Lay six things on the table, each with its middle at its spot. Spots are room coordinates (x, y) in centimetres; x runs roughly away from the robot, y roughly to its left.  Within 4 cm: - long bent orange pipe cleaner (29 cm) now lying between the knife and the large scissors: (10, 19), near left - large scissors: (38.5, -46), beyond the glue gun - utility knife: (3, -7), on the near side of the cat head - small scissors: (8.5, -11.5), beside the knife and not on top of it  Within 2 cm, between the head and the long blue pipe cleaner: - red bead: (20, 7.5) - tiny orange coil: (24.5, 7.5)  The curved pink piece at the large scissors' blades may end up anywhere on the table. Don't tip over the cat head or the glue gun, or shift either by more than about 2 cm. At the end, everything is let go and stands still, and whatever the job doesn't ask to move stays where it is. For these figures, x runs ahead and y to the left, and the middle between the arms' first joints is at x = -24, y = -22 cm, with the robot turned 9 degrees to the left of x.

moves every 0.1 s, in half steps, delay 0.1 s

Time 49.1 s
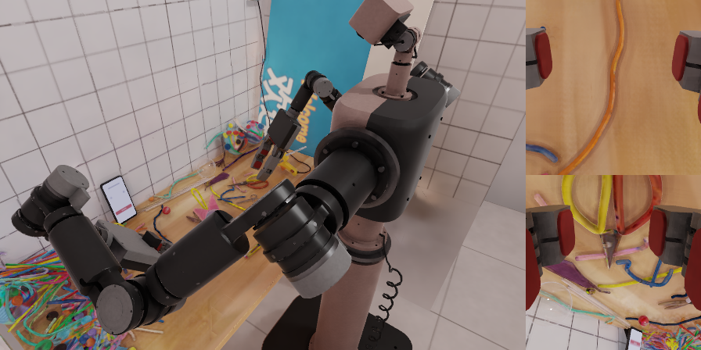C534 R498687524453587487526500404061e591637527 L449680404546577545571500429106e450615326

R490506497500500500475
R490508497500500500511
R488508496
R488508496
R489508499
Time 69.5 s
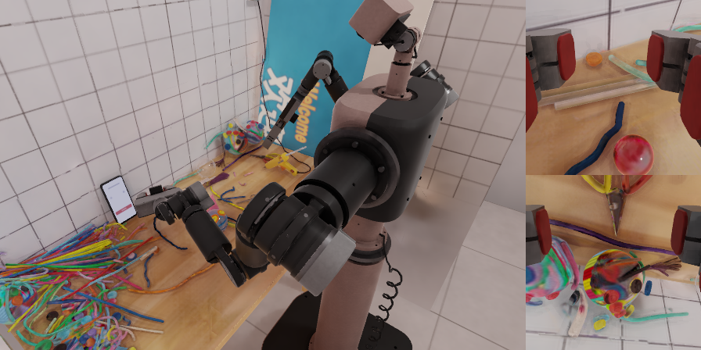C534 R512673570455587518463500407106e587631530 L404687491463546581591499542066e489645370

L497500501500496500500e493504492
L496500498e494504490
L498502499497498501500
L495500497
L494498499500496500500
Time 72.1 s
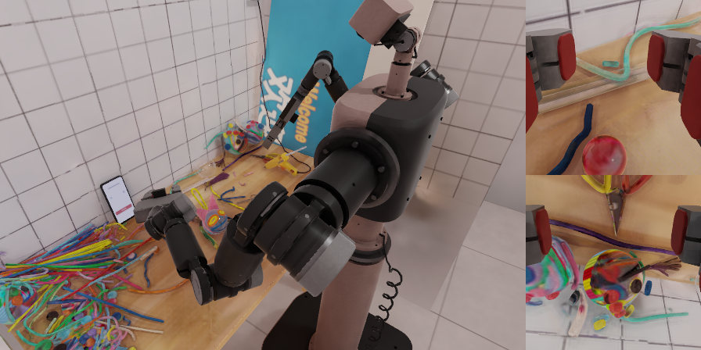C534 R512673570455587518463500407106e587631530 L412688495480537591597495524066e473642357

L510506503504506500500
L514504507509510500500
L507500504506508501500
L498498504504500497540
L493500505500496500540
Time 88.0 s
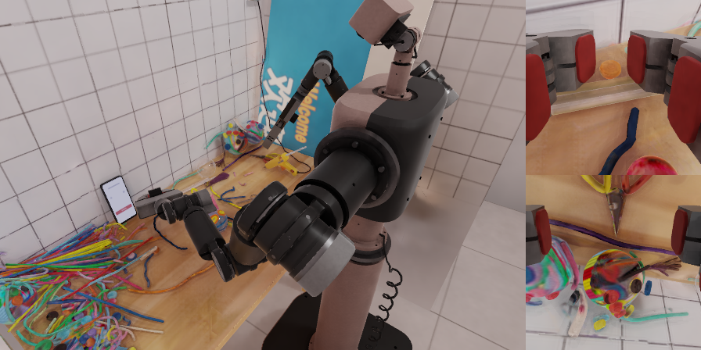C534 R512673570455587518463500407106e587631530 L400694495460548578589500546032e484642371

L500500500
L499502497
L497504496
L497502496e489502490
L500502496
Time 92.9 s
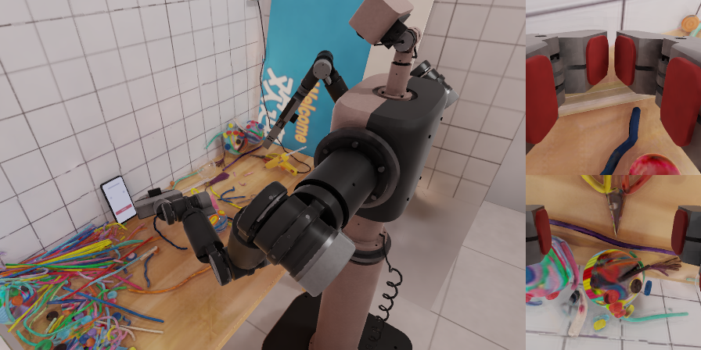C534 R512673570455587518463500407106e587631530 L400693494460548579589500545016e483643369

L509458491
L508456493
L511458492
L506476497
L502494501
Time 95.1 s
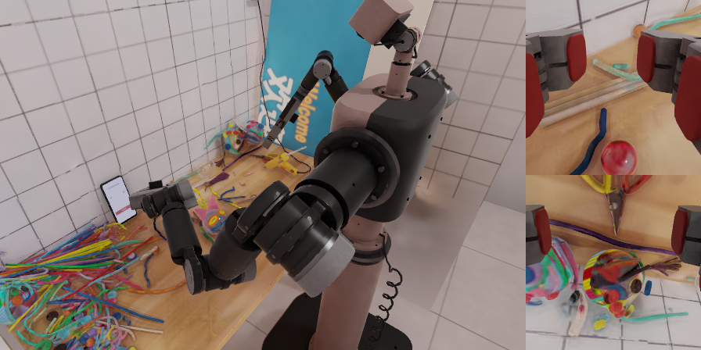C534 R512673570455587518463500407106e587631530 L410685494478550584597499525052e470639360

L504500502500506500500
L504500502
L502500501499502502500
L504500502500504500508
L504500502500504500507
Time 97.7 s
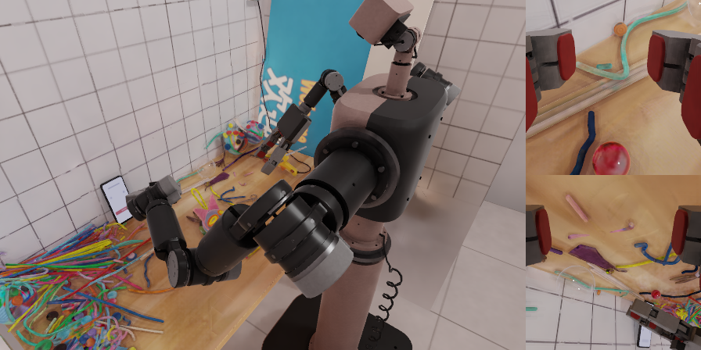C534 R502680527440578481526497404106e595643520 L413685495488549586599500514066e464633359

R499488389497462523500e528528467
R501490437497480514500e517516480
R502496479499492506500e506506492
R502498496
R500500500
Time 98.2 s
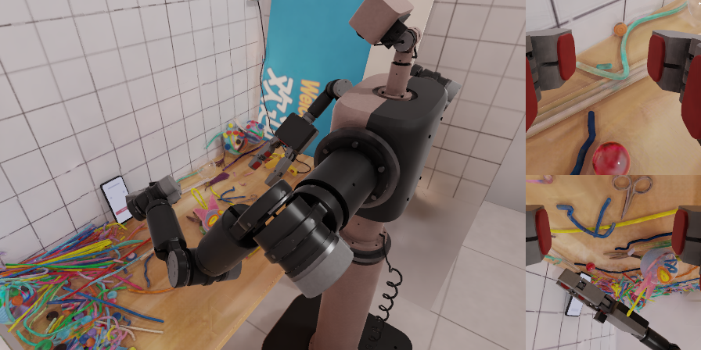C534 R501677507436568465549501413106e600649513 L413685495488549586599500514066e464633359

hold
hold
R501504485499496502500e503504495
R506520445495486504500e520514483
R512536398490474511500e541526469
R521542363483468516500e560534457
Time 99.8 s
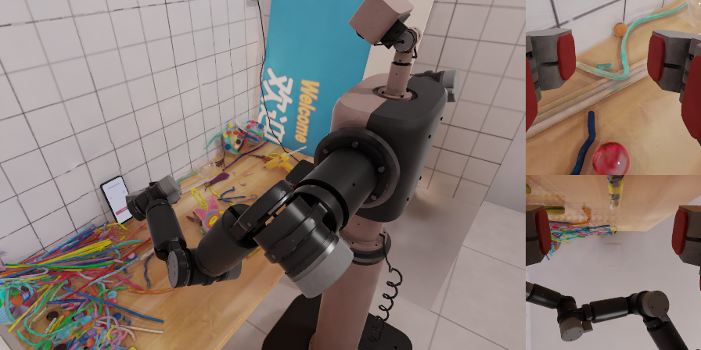C534 R512685450437531429575499433106e628658491 L413685495488549586599500514066e464633359

hold
R497504494500500500460
R490506488500500500460
R493502492500500500469
R493502492500500500475
R490506488500500500508
R493504492
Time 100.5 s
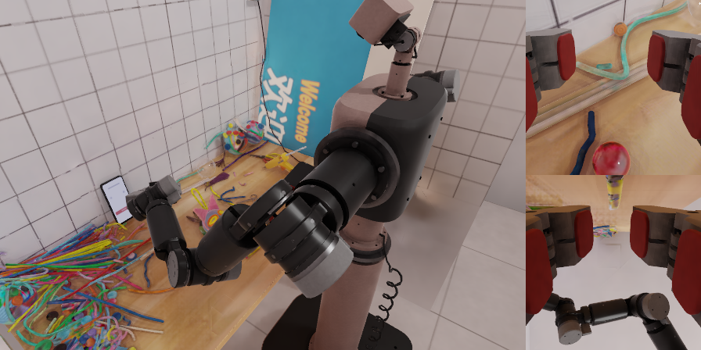C534 R511686448437531429575500434035e627658490 L413685495488549586599500514066e464633359

R494502490
R489504487
R493502492
R493502492
R489506487
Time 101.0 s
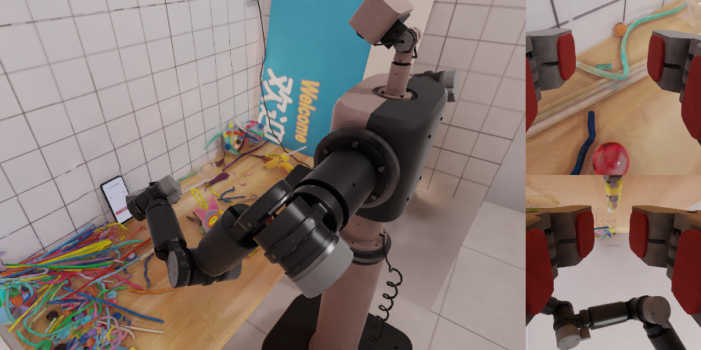C534 R509687445437532429575499434034e626658489 L413685495488549586599500514066e464633359

R494504490
R494502490
R489502490
R493502492e500502509
R497506496e504502513
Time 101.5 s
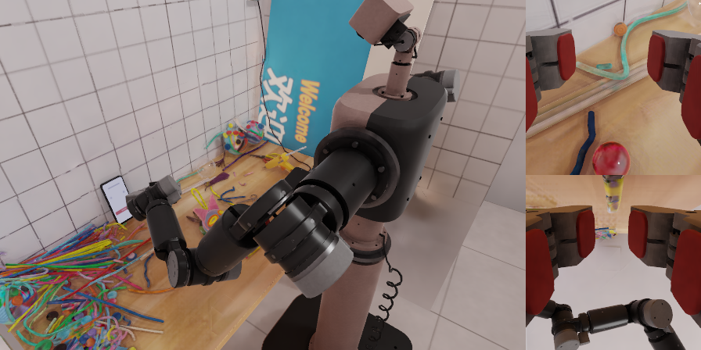C534 R506688443437531429575500433032e625658488 L413685495488549586599500514066e464633359

R503512499500500500505
R500512500
R500512500
R500510500
R500508500
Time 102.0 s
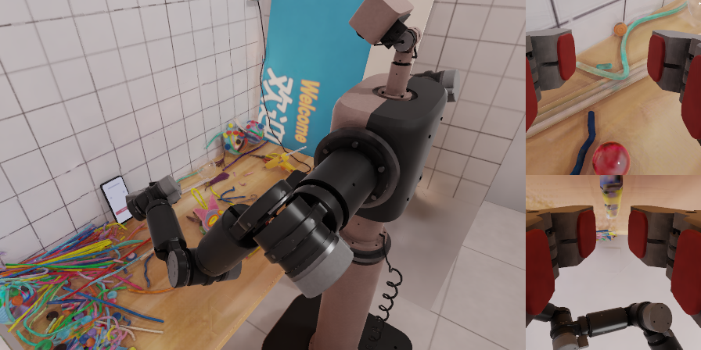C534 R506691442437531429575500434034e626658489 L413685495488549586599500514066e464633359

R500506500
R500508500
R500508500
R502506501
R500504500
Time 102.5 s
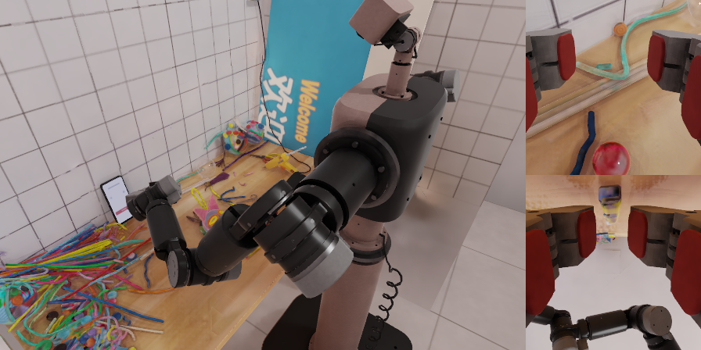C534 R506693442437531429575500434034e626658489 L413685495488549586599500514066e464633359

R500504500
R502504501
R501504503
R501504503
R501504503
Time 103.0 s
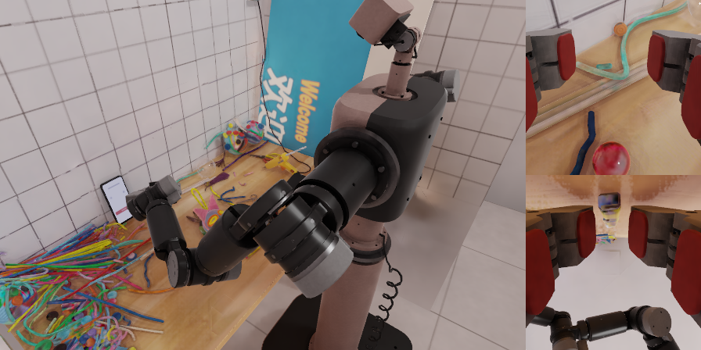C534 R506694442437531429575500434035e626658489 L413685495488549586599500514066e464633359

R502504501
R502504501
R501506503
R501506503
hold
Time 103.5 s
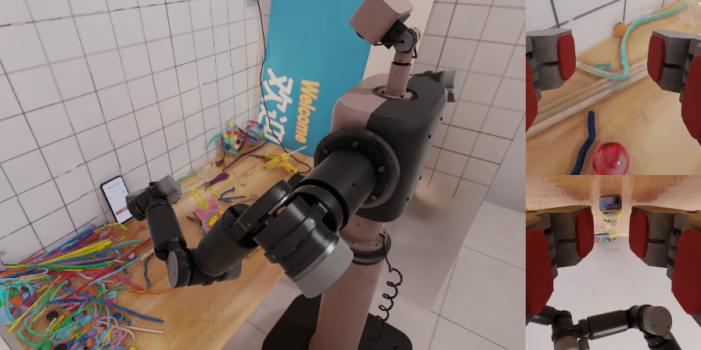C534 R506694442437530429575499433035e626658490 L413685495488549586599500514066e464633359

hold
hold
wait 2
R498498499500500500479
R499498497500498500479
hold
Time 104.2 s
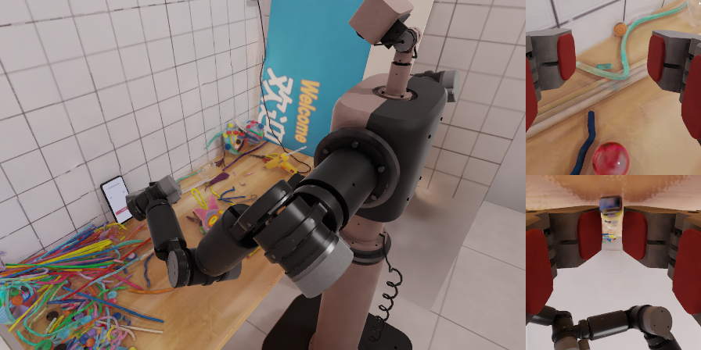C534 R506694442437531429575499434013e626658490 L413685495488549586599500514066e464633359

R498502499
R500502500
hold
hold
hold
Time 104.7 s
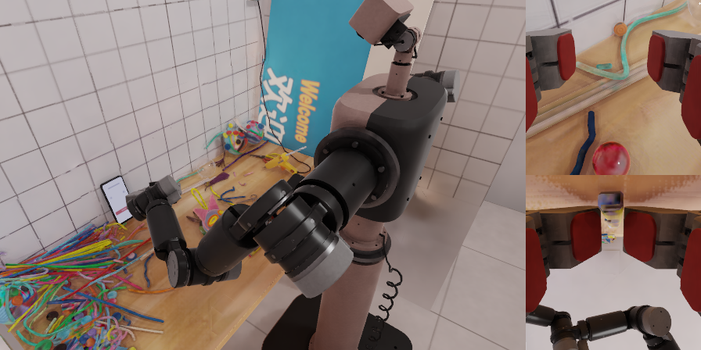C534 R506695442437530428575499434013e625658490 L413685495488549586599500514066e464633359

R500496500
R500494500
R500488500
R500482500
R500468500
R500456500
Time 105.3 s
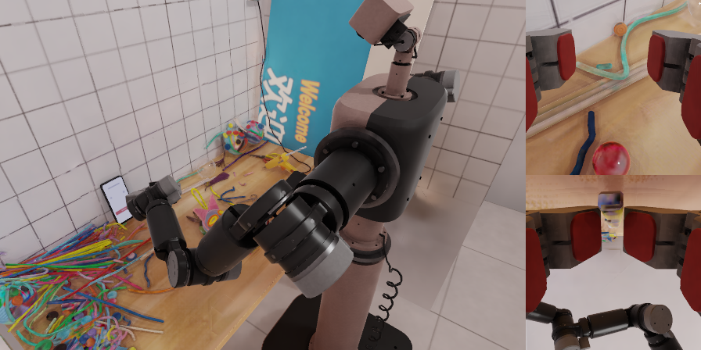C534 R506692443437531429575499434013e625658490 L413685495488549586599500514066e464633359

R498456499
R498458499
R498476499
R498494499
hold
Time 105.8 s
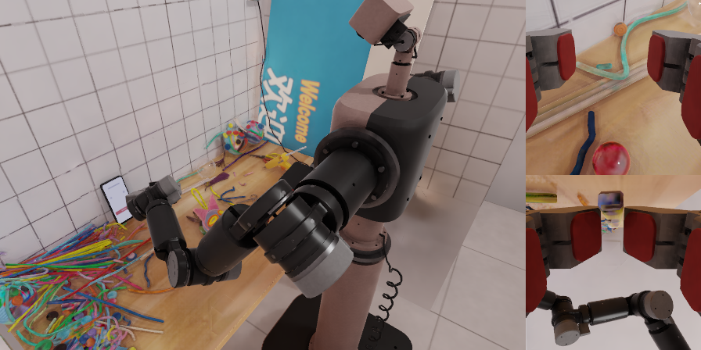C534 R506683443437531429575500434013e624658490 L413685495488549586599500514066e464633359

hold
R500498500e500500500
R496494498501498498500e491500509
R493490496503496495500e477500522
R492486498506492492500e465498534
R490484502508492488500e454494541
R487486507511492488500e448490548
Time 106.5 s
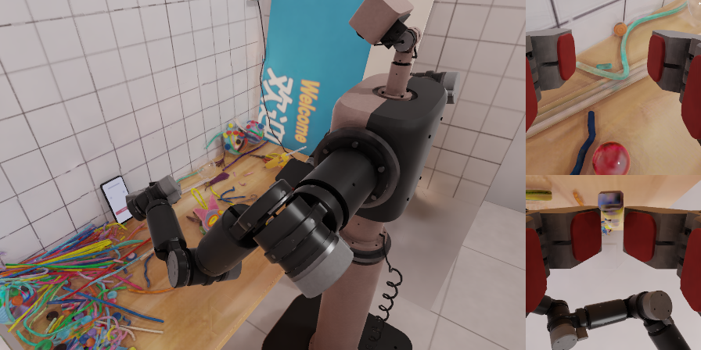C534 R505680442442536427577497437013e619657495 L413685495488549586599500514066e464633359

R488490514515494485500e443484554
R485490524518498482500e440478559
R484492535522500484500e437470560
R481492549524504483500e437462560
R478494561526510484500e438456558
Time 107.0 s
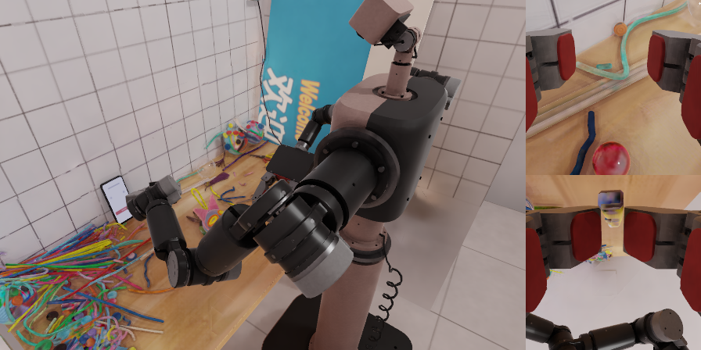C534 R501678449452558434578493437013e602650511 L413685495488549586599500514066e464633359

R472490571527514487500e445452555
R475486575526518489500e449448550
R472480580527520491500e454446546
R473478578523520494500e459448540
R474474572520520497500e469454534
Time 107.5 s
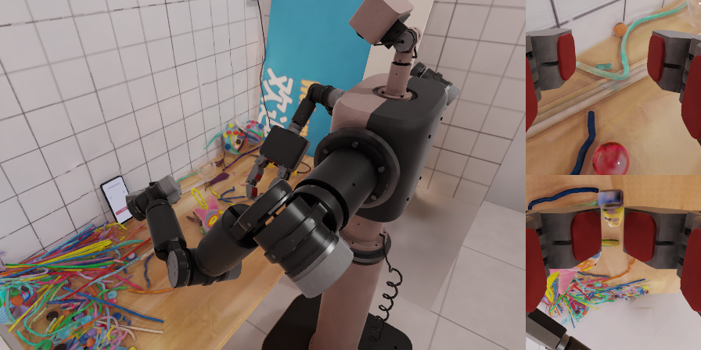C534 R495675467451575456567500425013e589639523 L413685495488549586599500514066e464633359

R480476561516518499500e476460526
R486482545512512502500e485472517
R493490526507506499500e491484509
R497496510e495492504
hold
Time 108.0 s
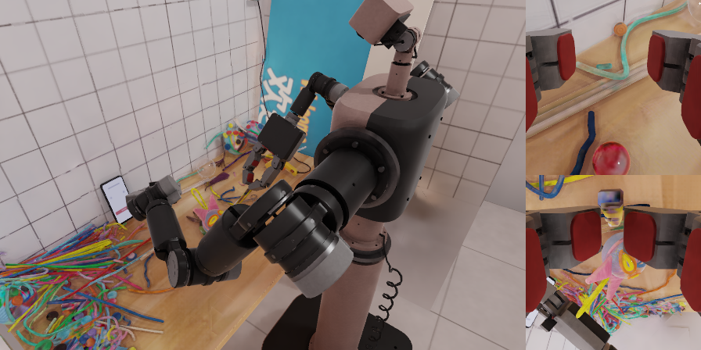C534 R491672480448581472557509418013e584631528 L413685495488549586599500514066e464633359

hold
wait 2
R494500503499504502500e501502498
R474502511496512503500e499504493
R451502522495522502500e493500487
R431506534492530503500e487498482
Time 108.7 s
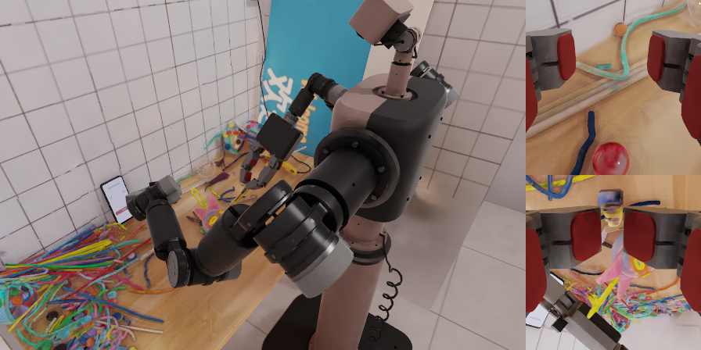C534 R487672482446580474551507415013e583631527 L413685495488549586599500514066e464633359

R416506545491536504500e487500477
R408510556491542504500e483500471
R407514567492544507500e483500468
R409514572493544510500e485500468
R414516570494542511500e482498466
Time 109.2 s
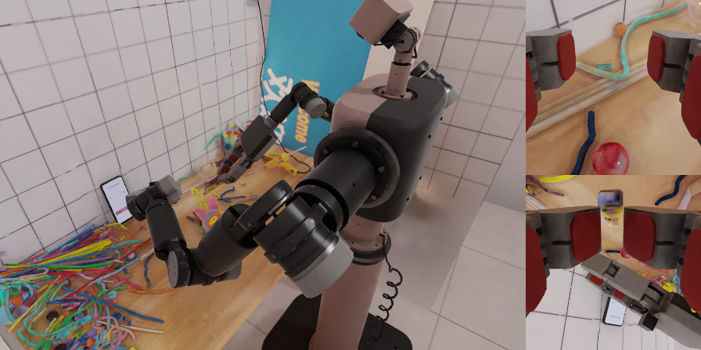C534 R463674497434575491515502401013e579630520 L413685495488549586599500514066e464633359

R422516568497538510500e483496464
R433520560500532509500e483494464
R442518551502528510500e484494465
R451518538502522510500e487494469
R460518520503516508500e488494471
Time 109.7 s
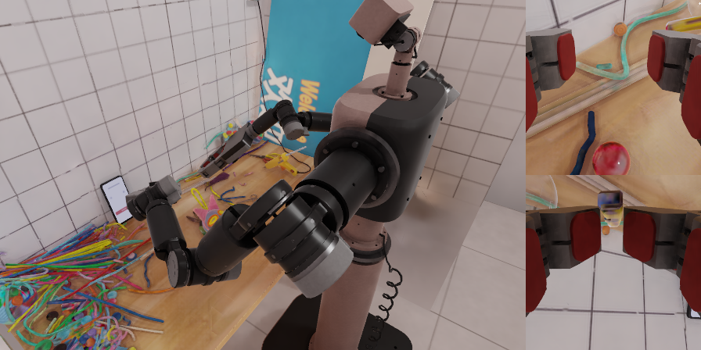C534 R444678513427567512483499402013e575629511 L413685495488549586599500514066e464633359

R469518511502512505500e489494474
R478518504502506505500e493496478
R484512501e497498485
R492506498500502500500e496496491
Re497496496
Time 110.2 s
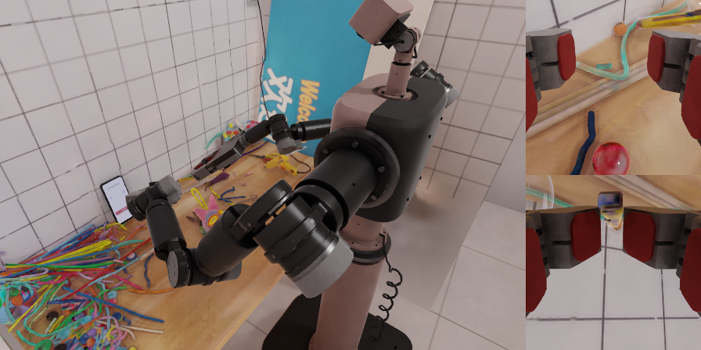C534 R437682516425564519475499403013e573628505 L413685495488549586599500514066e464633359

hold
hold
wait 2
R499502502
R498502504
R496500503
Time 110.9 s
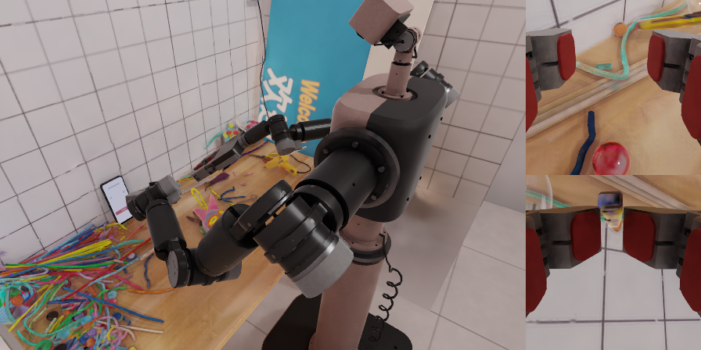C534 R436683516425564519474499403013e572628505 L413685495488549586599500514066e464633359

R496500503
R498502504e500496518
R497502505e499496520
R496500507
R497502505
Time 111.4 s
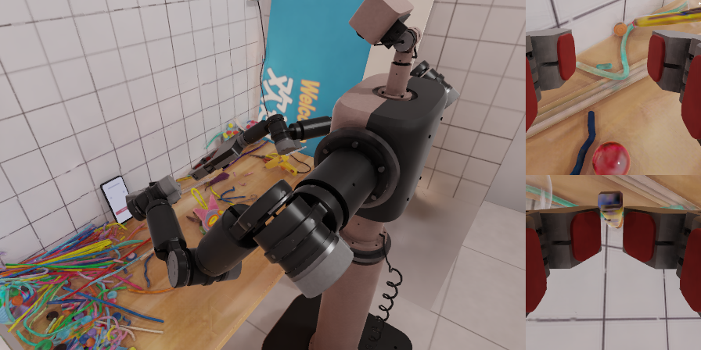C534 R435682517425563519474500403013e572626507 L413685495488549586599500514066e464633359

R499502506
R498502504
R497502505500498500500
R497502505
R499502506
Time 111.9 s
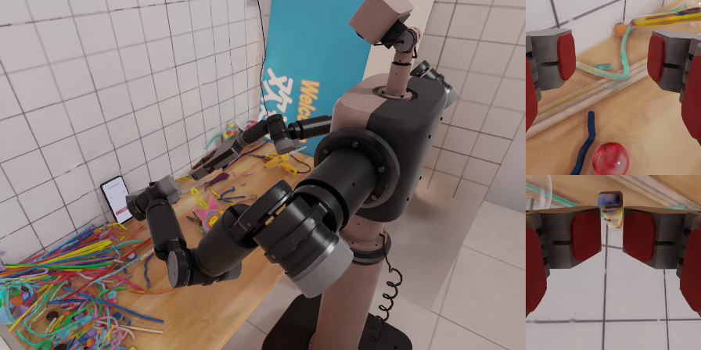C534 R434682517425563519476500403013e571625507 L413685495488549586599500514066e464633359

R497500505
R497500505
R497502505
R497502505
R498502504
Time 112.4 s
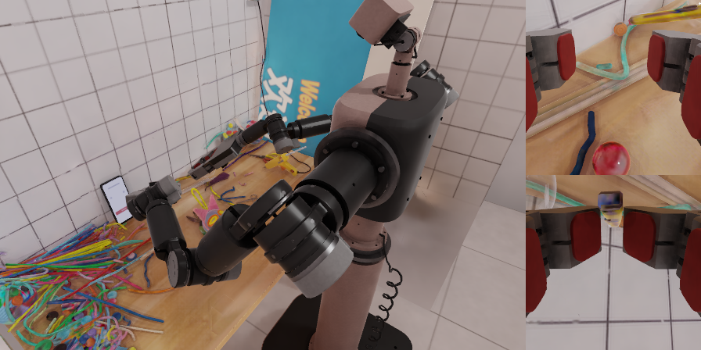C534 R434683518425563519475500403013e571625508 L413685495488549586599500514066e464633359

R497502505
R497502505
R497500501500498500500
R496500498
R498502499500498500500
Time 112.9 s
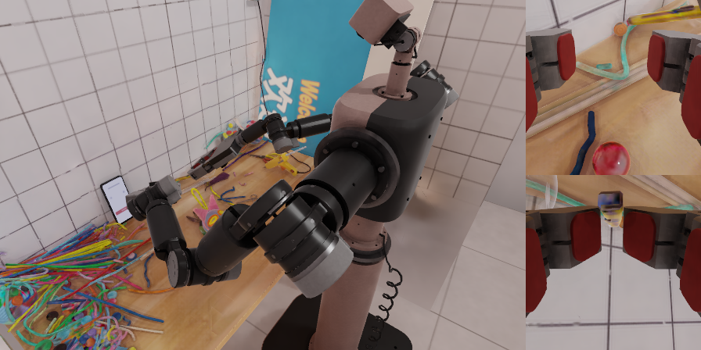C534 R433683519425563518476500403013e571624508 L413685495488549586599500514066e464633359

R496500498
hold
R498500499500498500500
R497502496
R496502498500498500500
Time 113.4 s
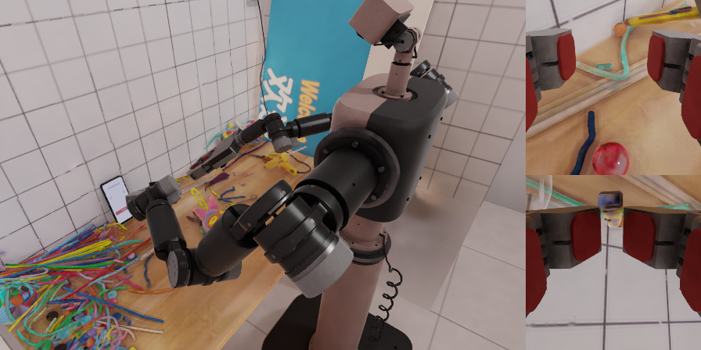C534 R433683518425563517478500402013e570623509 L413685495488549586599500514066e464633359

R497502501e501498512
hold
R498500499502498501500
hold
R499502497500496500500
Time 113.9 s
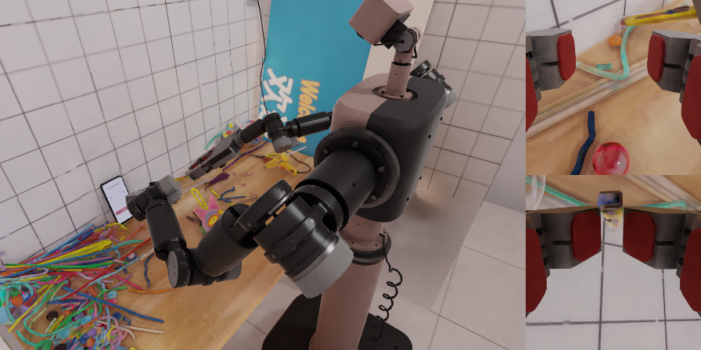C534 R432683517424563516479499402013e570623509 L413685495488549586599500514066e464633359

hold
R500502500
R497500496500498500500
R497500496
R498500499
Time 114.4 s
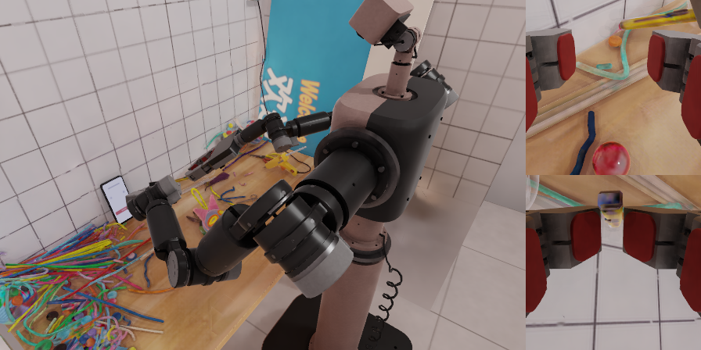C534 R431683516424563514482499402013e570623510 L413685495488549586599500514066e464633359

R498500499500498500500
R499502497
R499502497500496500500
R497500496
hold
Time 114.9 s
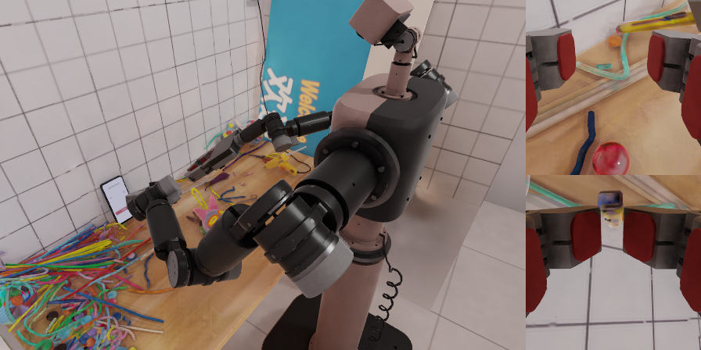C534 R431683515423563512484499401013e570623510 L413685495488549586599500514066e464633359

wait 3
R501502503
R500502504500498500500
R500502504
R501502507
R502502505500498500500
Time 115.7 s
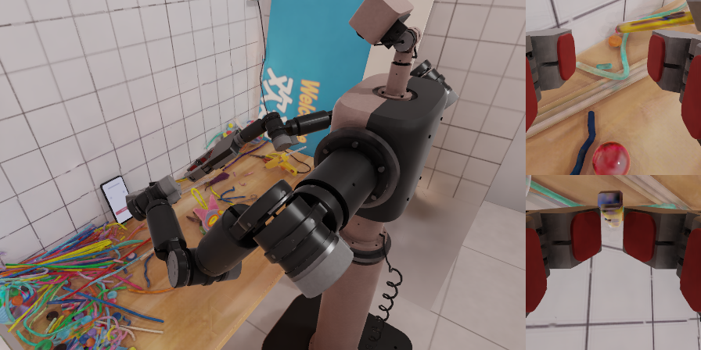C534 R431683515423563511486500401013e570622511 L413685495488549586599500514066e464633359

R502502505500496500500
R501504507
R499504506
R500504504500498500500
R501504503
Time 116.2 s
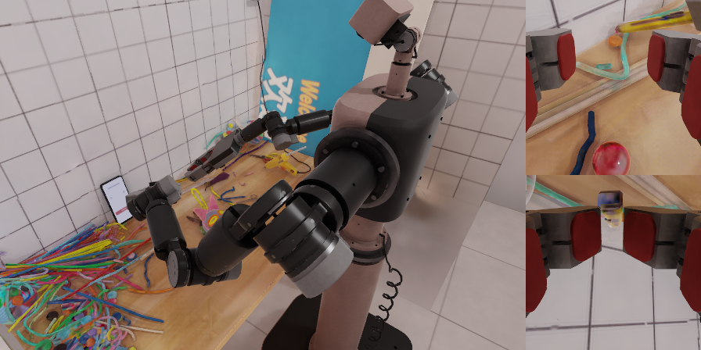C534 R431684516423563509488499401013e571622513 L413685495488549586599500514066e464633359

R501506503500498500500
R499506502
R501504503
R501504503501498498500
R499504502
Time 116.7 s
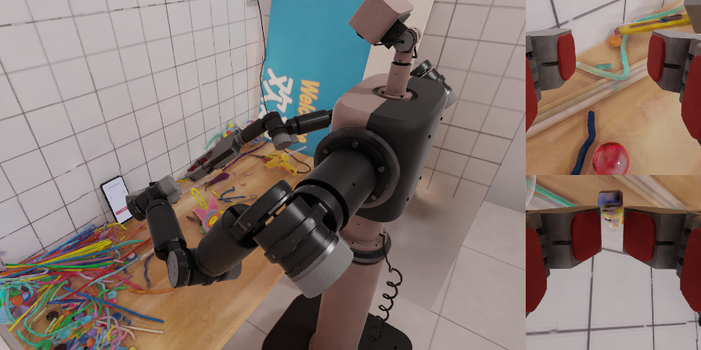C534 R430685516423563508489499401013e571622513 L413685495488549586599500514066e464633359

R497500501500496500500
hold
R497500501
R496504498500496500500
hold
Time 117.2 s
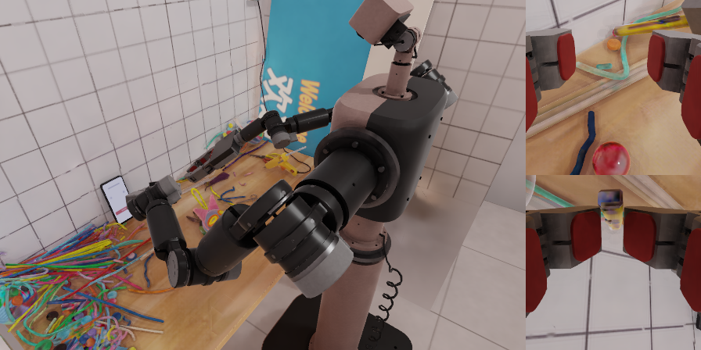C534 R430686516423563506492500400013e570621514 L413685495488549586599500514066e464633359

R499500502
R497502501500498500500
R498502499
R498500499500496500500
R496500498
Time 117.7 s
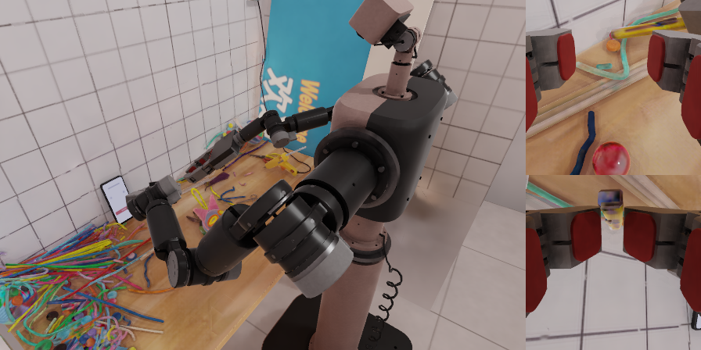C534 R429686515422563503495499400013e570620514 L413685495488549586599500514066e464633359

R496500500500496500500
hold
R497500501
R498502499500498500500
R498500499500496500500
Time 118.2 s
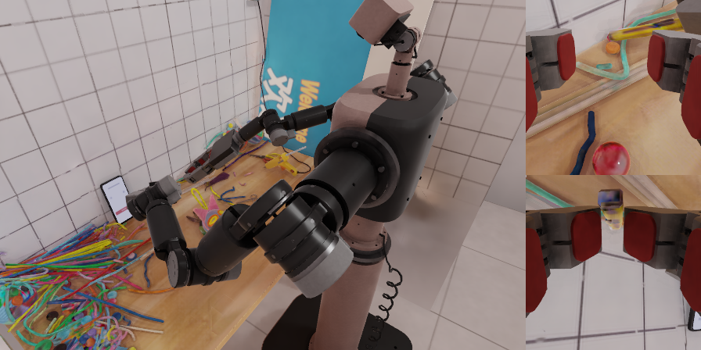C534 R428686516422563501498499400013e569618515 L413685495488549586599500514066e464633359

R498500499
R497500501502498501500
R496500498502496501500
R496502498500496500500
hold
